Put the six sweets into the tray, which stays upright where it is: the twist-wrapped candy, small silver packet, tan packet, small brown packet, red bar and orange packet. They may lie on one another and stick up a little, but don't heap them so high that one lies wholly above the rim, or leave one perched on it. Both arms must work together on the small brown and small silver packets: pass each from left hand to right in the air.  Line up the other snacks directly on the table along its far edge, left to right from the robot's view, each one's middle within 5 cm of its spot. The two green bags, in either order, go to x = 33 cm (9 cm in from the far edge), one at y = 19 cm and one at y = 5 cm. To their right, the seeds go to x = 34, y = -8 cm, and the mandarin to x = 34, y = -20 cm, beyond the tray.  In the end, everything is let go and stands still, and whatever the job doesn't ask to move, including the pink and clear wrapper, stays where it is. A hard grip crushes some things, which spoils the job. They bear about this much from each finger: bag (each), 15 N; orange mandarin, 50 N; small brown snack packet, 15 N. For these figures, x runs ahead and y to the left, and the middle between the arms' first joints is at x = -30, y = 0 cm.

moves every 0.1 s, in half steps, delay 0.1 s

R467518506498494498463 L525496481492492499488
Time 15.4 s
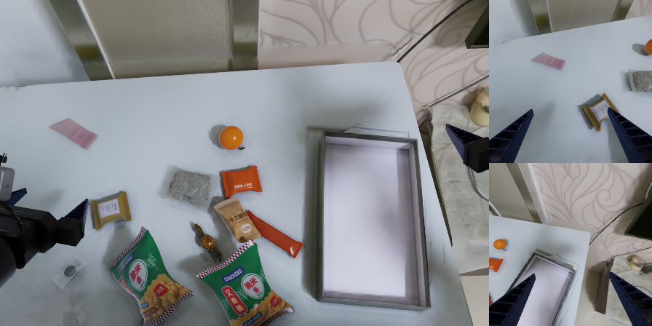C565 R584636328471558576594502534104e619638235 L428671311517561577598496482104e426654201

R436534512497486494463 L547492464486482498488
R399552515493476491477 L577486450478474501493
R387560519491470489494 L589482439471464504500
R378564520489464489500e469494554 L594476442471462508500
R380564521489462491500 L590478445470462510500e321298678
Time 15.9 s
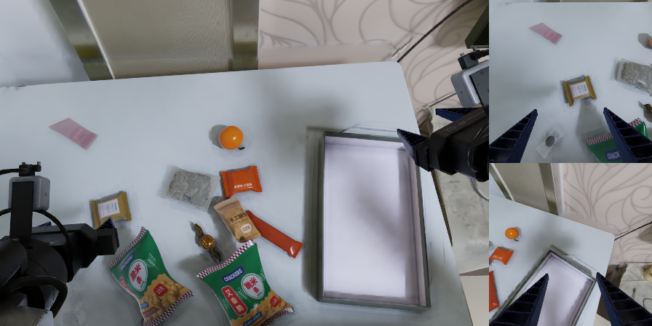C565 R560649332461565565584497554067e613638244 L446669298497577563599494512092e428651214

R383564519489462491500 L577486435465456518500e344184752
R381564519489462492500 L568492412458440527500e442144787
R380562521491462495500 L541496384453418538500e549126787
R382564521490462497500 L511490370451396550500e632154755
R384564521492466497500 L475480382462392560500e662200699
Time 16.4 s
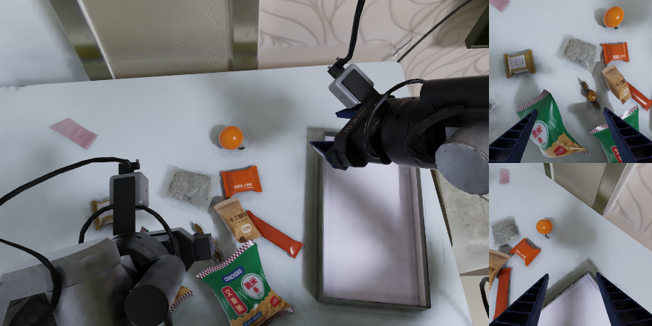C565 R532663337447572545562497579067e600637258 L476668290500588547598491515092e418624246

R384564521492470497500 L460466402475396565500e674248648
R403556516494476497500 L445458440492416559500e641300591
R422546514496484499500 L449458477504444545500e595352545
R462526509498494500500 L471474504507478521500e539426511
R490508501 L491494505
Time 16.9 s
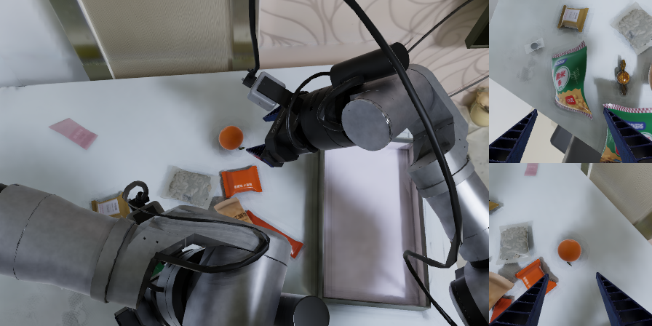C565 R506677341439574529542500591067e582634268 L474664275458588523578523558092e440589269

hold
hold
hold
R482526512 L487528510
R461550521 L473556521
R450564516 L457580519
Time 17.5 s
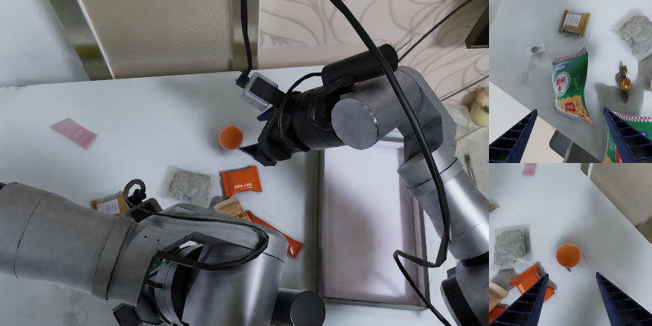C565 R502682343439574529543499590067e578634269 L471670278458588523578522558092e439589269

R453562520 L453590518e477518493
R474538511498500498494 L456582512e485510494
R494516501498500498494 L459568517
R500504502500500500489 L479540509500500500494
R500502500500500500489 L490516499500500500494
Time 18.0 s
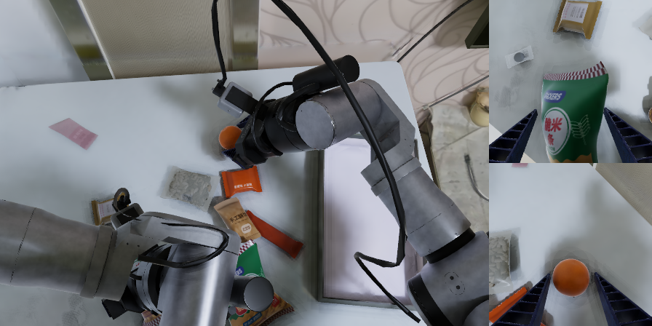C565 R497690346440574529543499590058e570633270 L462688282458588523578523558090e434594268

R498500498500500500489e507492507 L500502500500500500489
R498500498500500500489e507492507 L500502498500500500489
R502500502500498498489 L500500500500500500489
R498500500500500500489 L500500498500500500489
R498500498498502502489 L500500498500500500489
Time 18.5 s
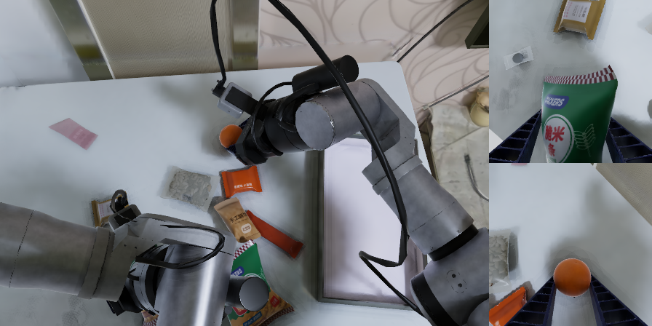C565 R497690346440574529543499590040e570632271 L462688282458588523578522558071e434595267

R498500498500500500489 L500500500500500500489
R502500500500500500489 L500500500500500500492
R500500500500500500494 L500500500500500500494
R500500502500500500494
R500500500500500500494
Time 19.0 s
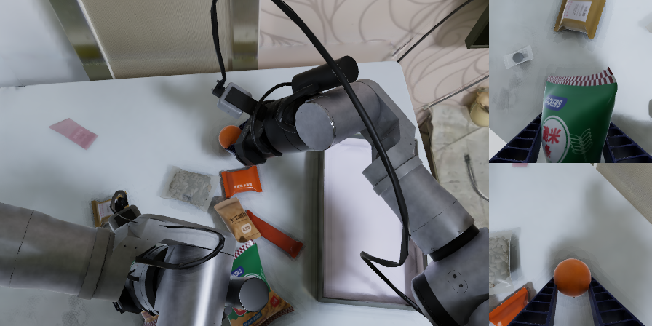C565 R496690346440574529542499591039e571632271 L462688282458588523578522558063e433594267

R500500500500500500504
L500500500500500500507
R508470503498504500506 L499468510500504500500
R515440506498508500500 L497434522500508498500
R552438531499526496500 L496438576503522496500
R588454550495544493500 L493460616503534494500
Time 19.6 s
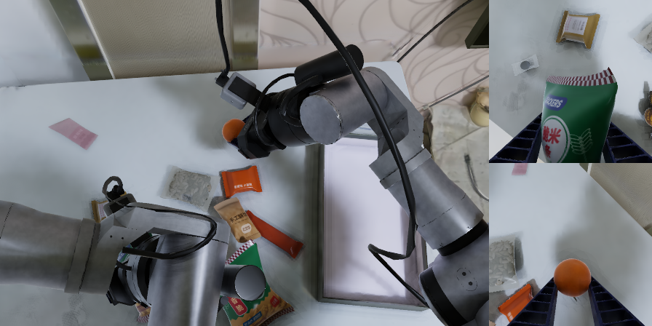C565 R501682348444576533552501586036e574630272 L462679288461588526584522549063e430589265

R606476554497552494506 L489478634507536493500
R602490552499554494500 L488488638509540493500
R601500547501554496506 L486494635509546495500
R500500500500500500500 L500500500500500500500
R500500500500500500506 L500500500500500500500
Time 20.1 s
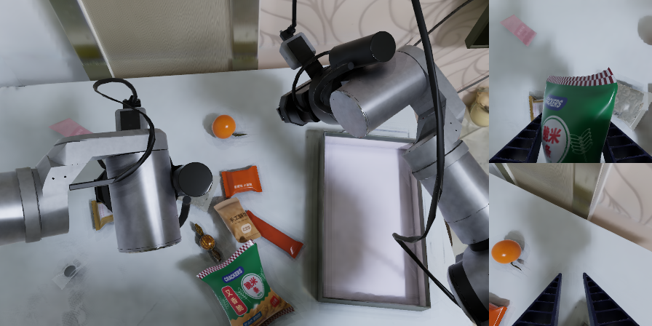C565 R523679359463579550580499560031e580629272 L459676315475588540596517524063e425586262

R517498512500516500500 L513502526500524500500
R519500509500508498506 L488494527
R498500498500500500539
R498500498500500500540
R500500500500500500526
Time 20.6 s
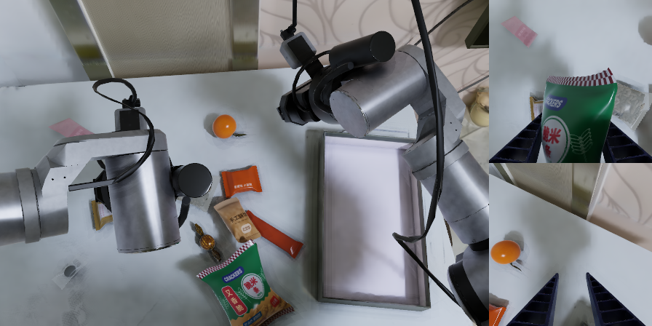C565 R524678360465578551582499557059e580629272 L460676317477588541597517519063e425586262

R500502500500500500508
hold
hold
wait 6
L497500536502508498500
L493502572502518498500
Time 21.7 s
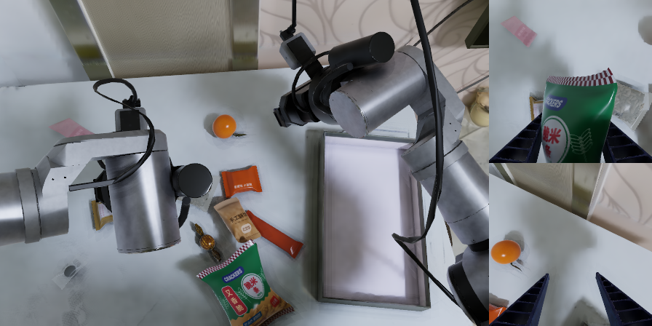C565 R524679360465578551582499557066e580629272 L461676319479588542598516515063e425587262

L484502609508530501500
L483502627512540502500
L477502632514544502500e501540504
L477502632516546502500e507548507
L478516624516538502500
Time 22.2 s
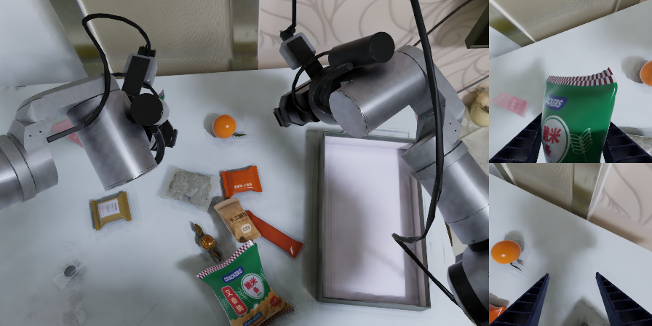C565 R524679360465578551582499557066e580629272 L458677351498583556595518477063e428593264

L479528618516532504500
L481540566508514503500
L481542522
L494526503500500500530
L498510500500500500530
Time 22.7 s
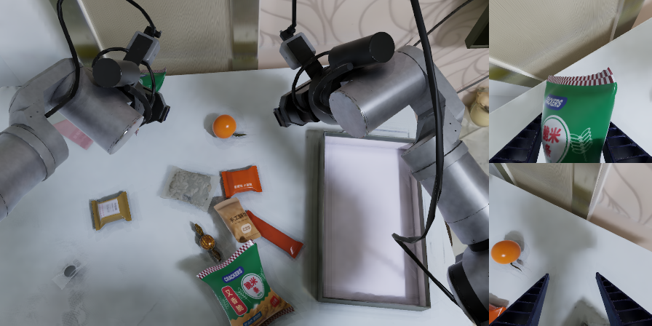C565 R524679360465578551582499557066e580629272 L456685366505580560591522465068e434603267

L496500501502498500518
hold
hold
hold
hold
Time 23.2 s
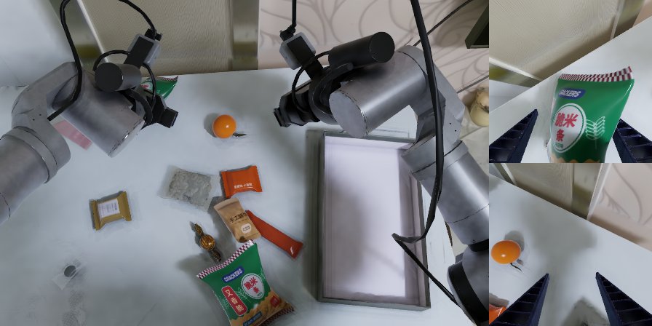C565 R524679360465578551582499557066e580630271 L455686366504579561591522465091e432602266

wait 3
R476498483500492502500 L500480484
R450496465501484504500 L498462469
R420494445503474504500 L499444458
R408494434505466505500 L503436448
R419494441505470505500 L502428438495490489500
R437496454503480504500 L499426427491476477500
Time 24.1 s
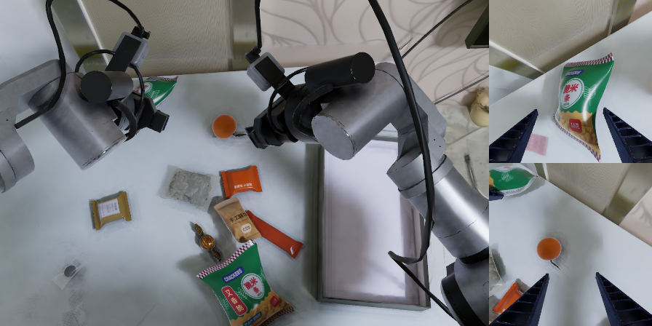C565 R506677348451575545568500574066e579633269 L453672354504580560593519470091e422593260

R467498476502490502500 L495452433485454460495
R487498490 L490482440479436447495e460500465
L483502443473428446492e466514469
L479506445471426448492
L481510447470428452493
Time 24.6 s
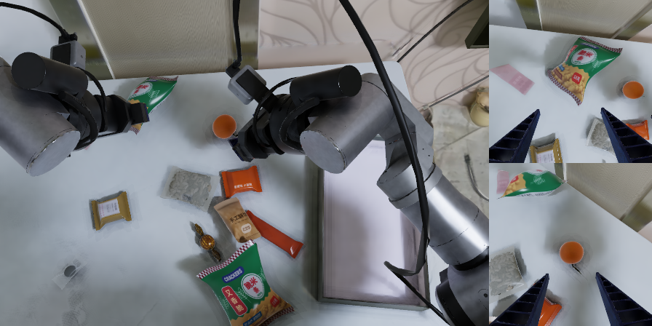C565 R502677345449574543564500576066e578634269 L451666337511588546592474528082e411589251

L474514450467430457500
L476516451466430463500
L476514452464430465500
L478514449464430469500
L472516450463426473500
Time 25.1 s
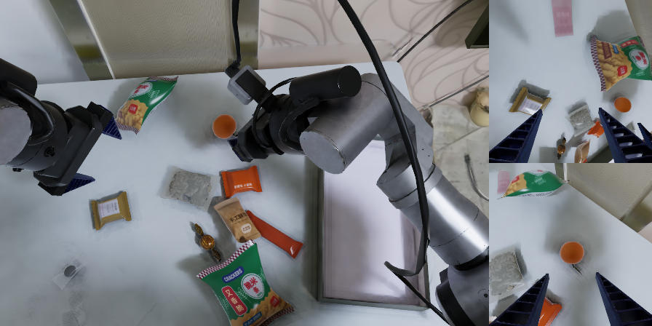C565 R502677345448574543564500577066e578634269 L446670325519594528547466582079e407590247

L473518444461422475500e484516482
L470522440458418478500e483518478
L477518445464432483500
L478514451471446488500
L486508472485470494500
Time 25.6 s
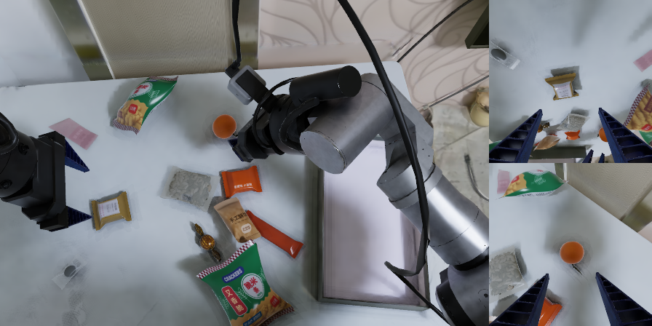C565 R502677345449574543564500577066e578634269 L439674310525596509472498596079e404592242

L495506489496494499500
hold
hold
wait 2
R482526516 L508536501
R464552530 L516570504
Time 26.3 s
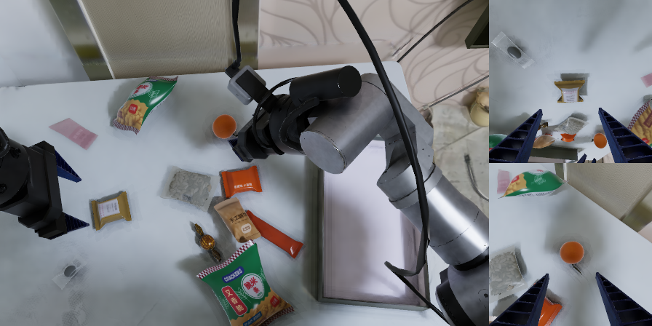C565 R501678346449574544564500577066e576634269 L439677309525596509470499595079e403593241

R457566533 L518578500
R461564535 L514564504
R477538519498502500494 L508540503500500500494
R494514503498502500494 L504524501500500500494
R500502502500500500489 L500510502500500500489
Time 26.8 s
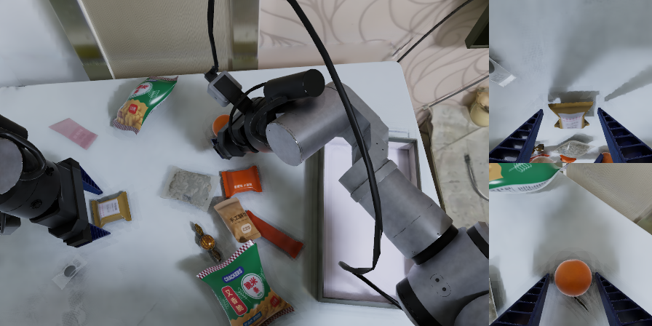C565 R493690352449574543564500577062e566632271 L442691309525596508470500595074e405599244

R498500502500500500489e507492505 L500504500498500500489
R498500502502500500489e507492505 L498500500500500500489
R501500504502500500489 L502500500500500500489
R500500500500500500489 L502500500500500500489
R498500500500500500489 L500500500500500500489
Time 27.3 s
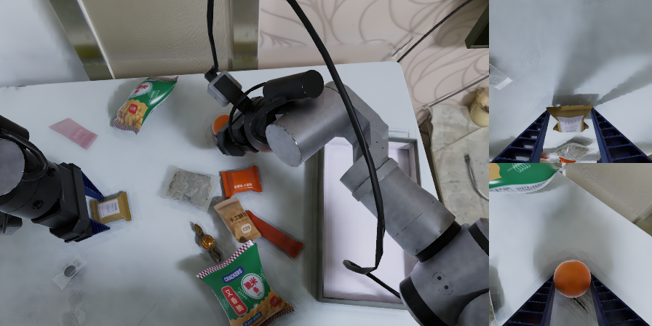C565 R493690352449574543564499577042e566631271 L442692309526596508470500595054e406600245

R498500498500500500489 L500500500500500500492
R500500500500500500489
R500500500500500500489
R500500500500500500494
R502500500500500500494
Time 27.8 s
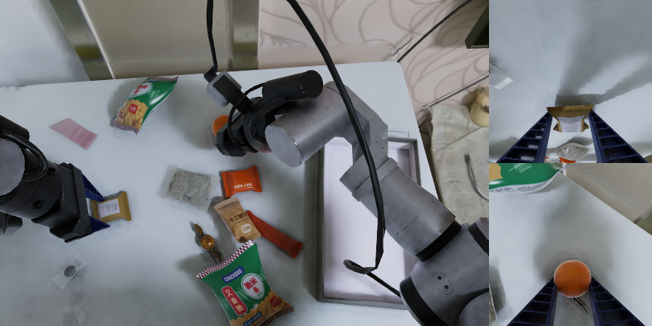C565 R493690352449574543564500577039e566631271 L442692309526596508470500595049e406600245

R502500500500500500494
R500500500500500500504
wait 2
R506470503500504500507 L506470499500500500495
R513440506498508500500 L510440499500502500507
R553438523496524497500 L552430501502506500500
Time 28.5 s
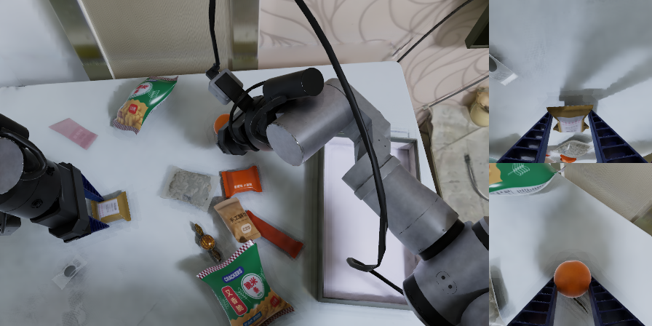C565 R495685352451575544567501575039e569630272 L443686309525596507470500595049e406598245

R592452538494540497500 L591436496500510500500
R613476543497548496500 L616452491500516500500
R612492541499552496500 L618466493502516500500
R610500537498554498500 L620472489500518500500e537512541
R608496536500556498500 L616474489500516500500e545516544
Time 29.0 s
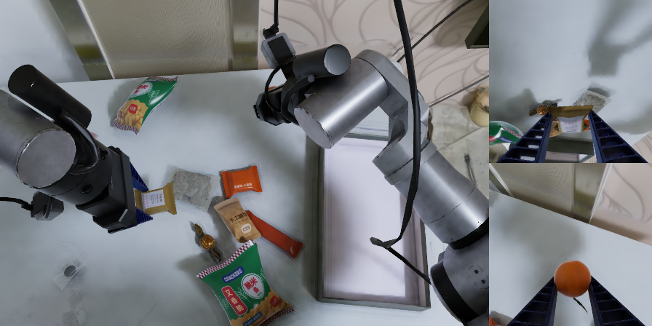C565 R519679362473578557591500542039e575628273 L467676308525597505479500598049e411594251

R612498539504554499500 L620472491502514498500
R614502539506552499500 L618472493502514498500
R606532534506546501500 L598476495500512498500
R589554528506538503500 L575482496500508500500
R551558511502520502500 L536490499
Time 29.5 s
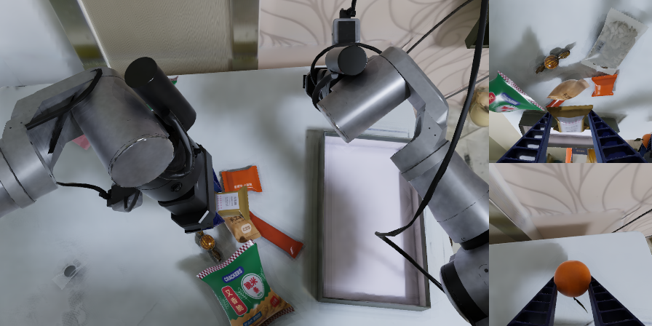C565 R549683373505574567600500494039e578629272 L497669305527596502490500600049e424595262

R512548502 L510496499
R496526499500500500527
R500512498498500500527
R500504498498500500516
hold
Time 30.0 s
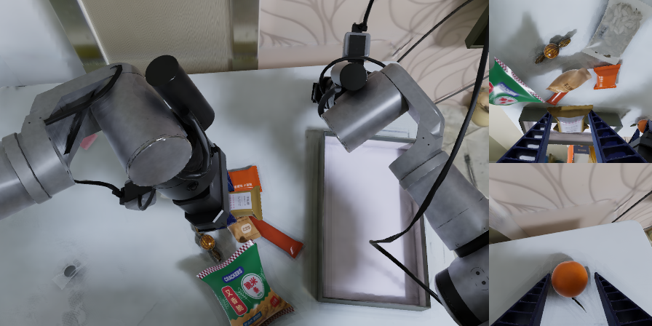C565 R551690373506574567600500492065e577631271 L499669305527596502491500600049e426595263

hold
hold
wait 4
R497476475499504506500
R494450451497508510500
R475438426488528533509
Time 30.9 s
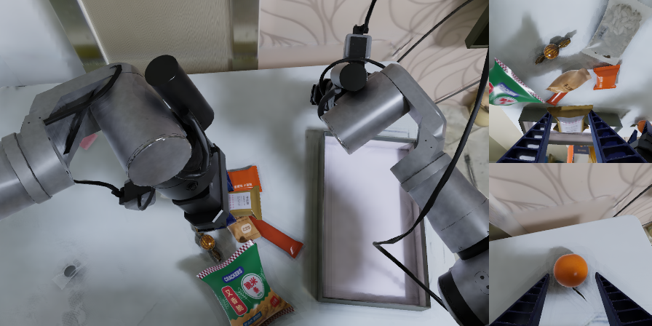C565 R550687369506576565599502489065e578632270 L499669305527596502491500600049e426595263

R454438405477548553509
R444448400470554557505
R442458402465552554500
R444464406460550545500
R445466410456550541500
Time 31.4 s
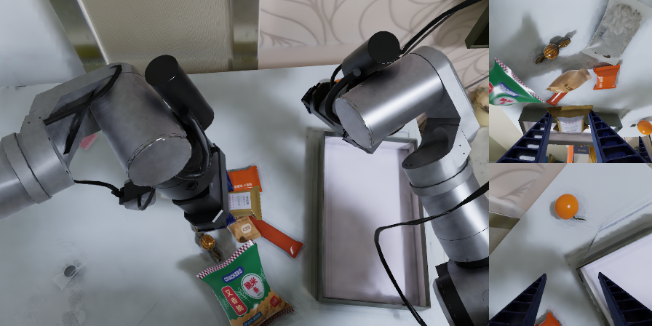C565 R538674341493592538571532437073e579634269 L499669305527596502491500600049e426595263

R441464410455550536500e525462525
R445466408454554530500e563446530
R453466399451558520500e555446525
R440466389449560518500
R453484413464544509500
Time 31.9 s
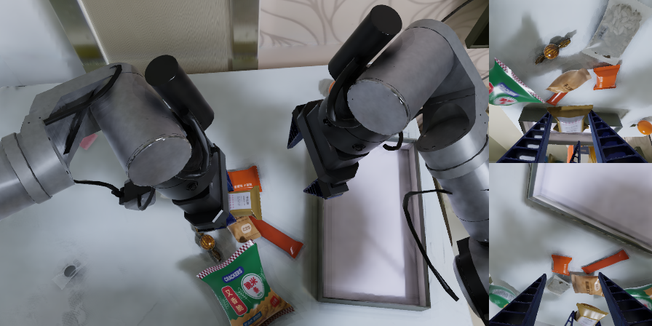C565 R522665315476597503519508402073e582627273 L499669305527596502491500600049e426595263

R468506439481524504500
R484510468492510503500
R494504487e510496499
Re512492504
hold
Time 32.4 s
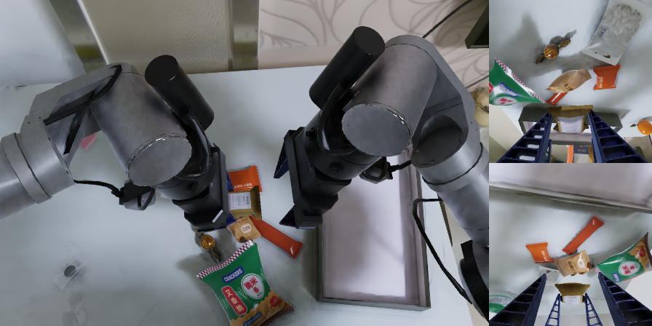C565 R517666307474597497509499400073e583627272 L499669305527596502491500600049e426595263

hold
hold
R474506499
R448512495
R437514490
R441514492e478476515
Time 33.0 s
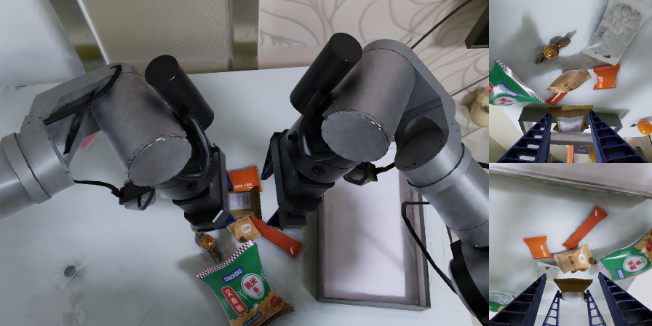C565 R509667306474597498509500400073e580627273 L499669305527596502491500600049e426595263

R466510496500502498494e494476513
R498506502501500496494
R504502503500500500489
R502502500500500500489
R502502500500500500489
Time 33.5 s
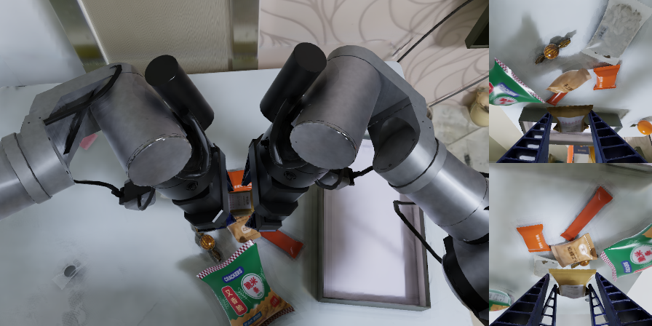C565 R505668306474597498509500400060e577624275 L499669305527596502491500600049e426595263

R502500500500500500489
R502500500500500500490
R502500500500500500493
hold
hold
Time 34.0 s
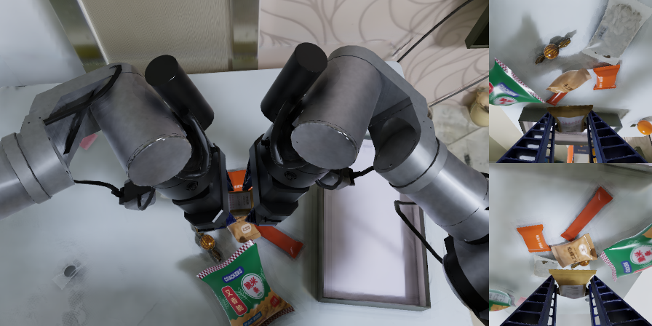C565 R505668306474597498509500400049e577624275 L499669305527596502491500600049e426595263

hold
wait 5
L500500500500500500522
L500500500500500500522
L500500500500500500513
hold
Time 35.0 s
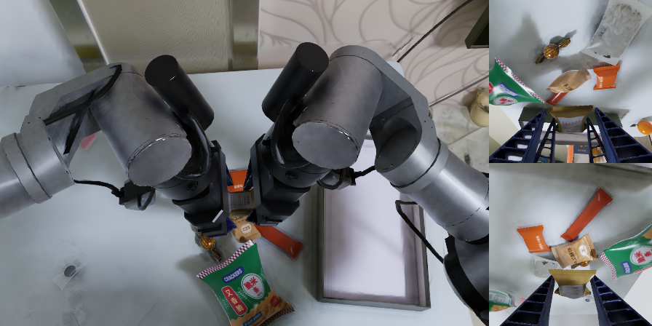C565 R505669306474597498509500400049e579624275 L499669305527596502491500600070e425595263

hold
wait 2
R534504502500502498495 L467494492504508503500
R570508507500504498507 L436486484508514503500
R609512512498508498500 L462492453525544511534
R624512510498510498500e608482476 L504498422540572519534
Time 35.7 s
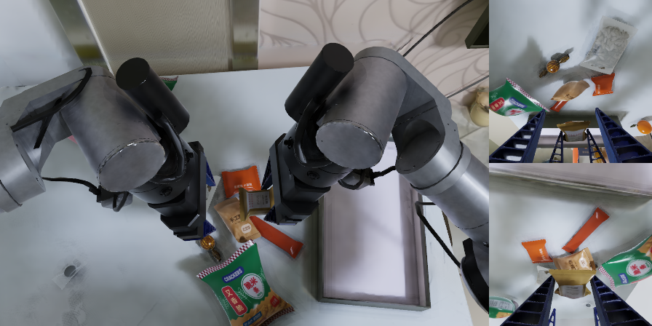C565 R518670307475597498507500400049e588624272 L489667302522597509506490599083e421593260

R631514513501512496500e613470470 L534502412539582523520
R631516513501512494500 L536504424539578529500e518502514
R630516509499512496500 L540506427536576533500e546510534
R629512513501512496500 L544504423534574535500
R627524513501512496500e573470451 L540504429526562534500
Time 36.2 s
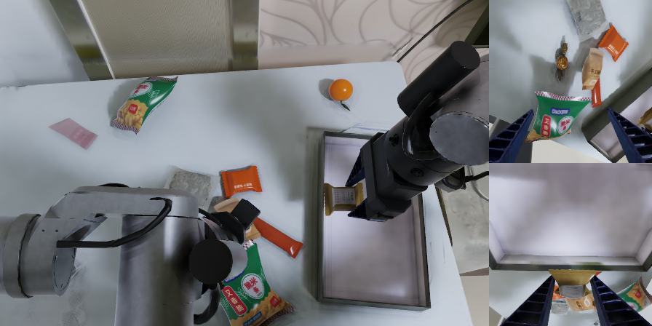C565 R549674310479598500498499400049e609621264 L497668285510595530568472568103e424591262

R623536512501510496500e565472452 L537506432518552531500
R586564507499508496500 L521502464510528515500
R540584503498506500500 L506500489504508503500
R512564498500502500514 L500500500
R504538497498502500514
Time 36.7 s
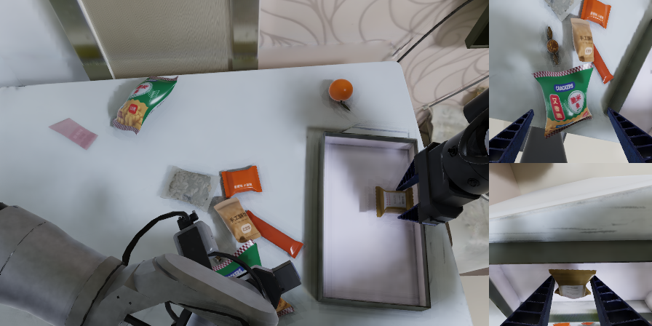C565 R571689312482598501492500400054e620620255 L502669275504592540588478542103e438591269

R498512502500500502508
R498504500
hold
hold
hold
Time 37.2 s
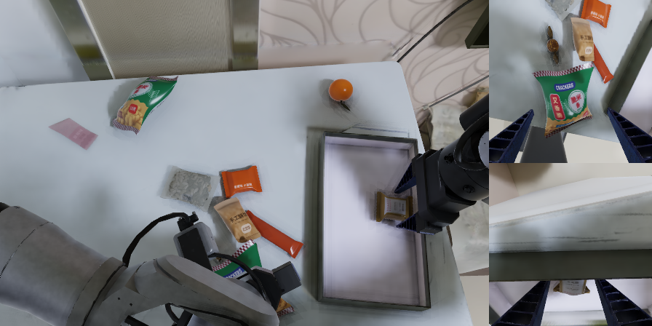C565 R570690312481598501492500400062e618621256 L502669274504592539588478542103e438591269

hold
R498466502
R496432503500498498500
R445432521502492498512
R393454528502486498512
R369476527500482498506
R375488530501482496500
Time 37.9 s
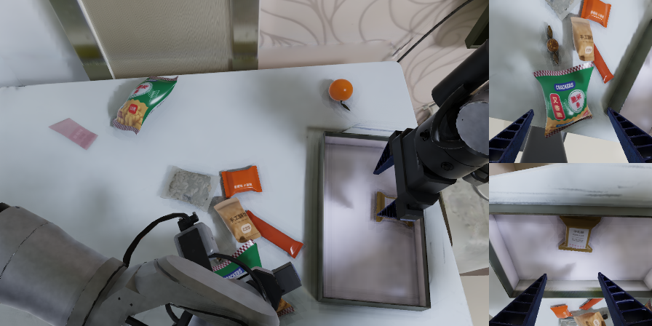C565 R553678316482598500500500400073e608618265 L502669274504592539588478542103e438591269

R373492530501482496500
R373492528501482496500
R373490528501484496500e379464549
R375492530499486496500e368456539
R395492529501488496500
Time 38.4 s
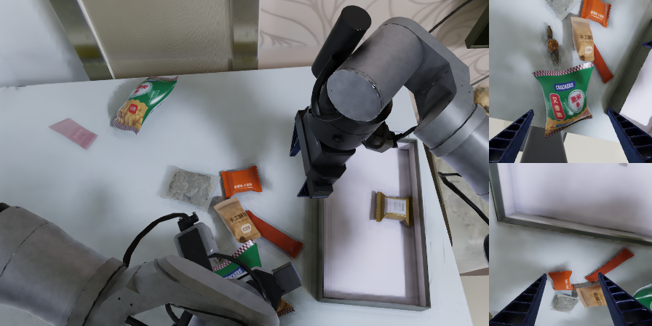C565 R518676323485599498516500401073e581614278 L502669274504592539588478542103e438591269

R417494521501494496500
R460498513
R489498505
R506502503
hold
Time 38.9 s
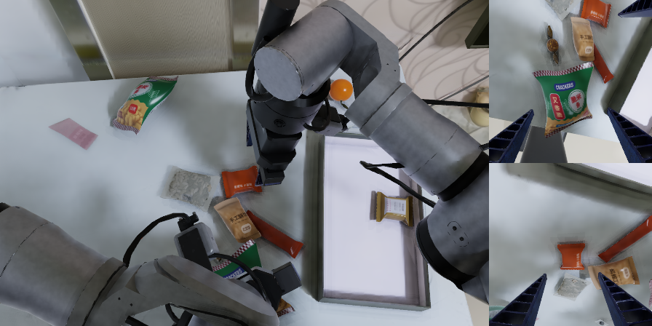C565 R507675326486599497519500402073e564609280 L502669274504592539588478542103e438591269

hold
R500536502500498500500 L503528506
R496572501500496500500 L507554511
R493582493 L505558505
R493568495 L506546501
R494544497498500500494 L506540501
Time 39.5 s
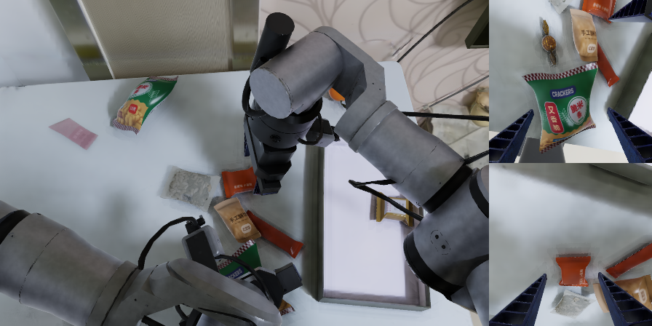C565 R506689326486599498521501402073e561613279 L504679276505591540588478541103e440598269

R499526496498500500494 L506540501
R500510498500500500489 L506540503
R498504498500500500489 L506540503
R498502500500500500489 L504524501498500502494e504528497
R498502500500500500489 L500510500498500502494e500518498
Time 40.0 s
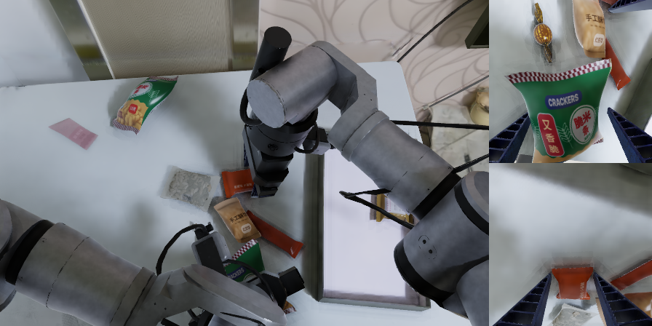C565 R506692326486599497521500402056e559615278 L506688277504592539589478541101e442603270

R498502500500500500489 L502502502500498500489
R498500500500500500489 L500502500500500500489
R500500500500500500489 L500500500500500500491
R500500500500500500489 L500500500500500500495
R500500500500500500489
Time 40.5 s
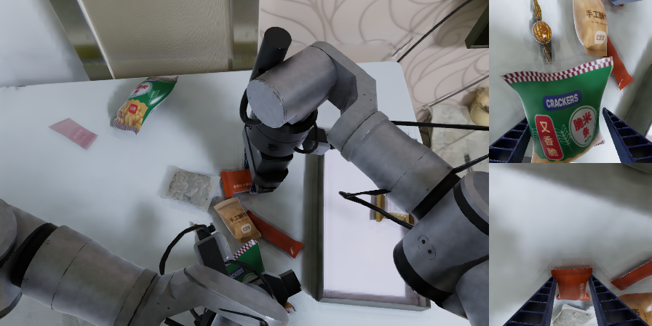C565 R506692326486599497521500402044e559615278 L506688277504592539589479541090e442605269

R500500500500500500494
R500468500500500500495
R500434498500500500495 L500500500500500500507
R538422491500506500506 L500462502
R575428480500512500500 L500426502
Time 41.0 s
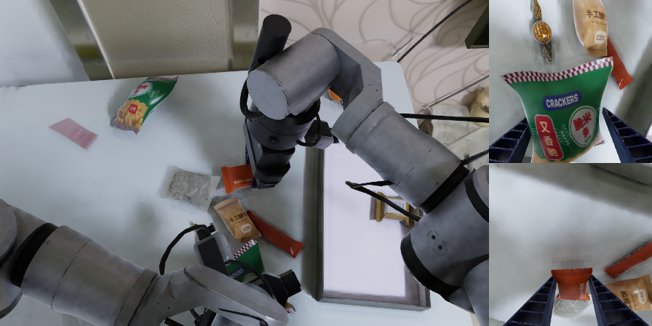C565 R508682325487599497518499402045e567613278 L505686276503592538588480542089e441603269

R605456471502516500500 L497414552506506499500
R608476464502518502500 L488422593510510499500
R616492459500520500500 L481450627514508500500e456482484
R616494461500520500500 L480478635514510500500e466508485
R610518464500518500500e610498448 L476496634512508502500
